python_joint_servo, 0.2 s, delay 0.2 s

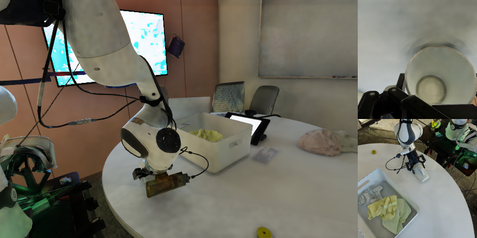R joints -52 38 41 -138 47 153 -143, 448 60 37, 8 68 -73, -99 14 3, 88. Camera 225 -549 473, 50 81 -30, 84 -54 -6
arm.servo_j([-0.907, 0.670, 0.711, -2.412, 0.820, 2.673, -2.504])
arm.gripper.move(0.088)

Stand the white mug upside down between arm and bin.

arm.servo_j([-0.951, 0.443, 0.721, -2.468, 0.785, 2.542, -2.442])
